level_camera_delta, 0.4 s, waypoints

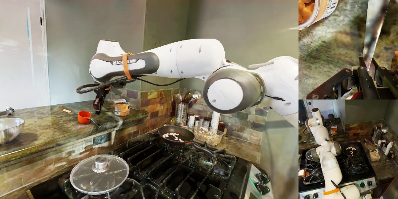R -238 221 723, -20 94 26, -2 26 -96, 13. Camera 425, 1 19 98, 100 -8 0

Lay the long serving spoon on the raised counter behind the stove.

R498511505500503500487
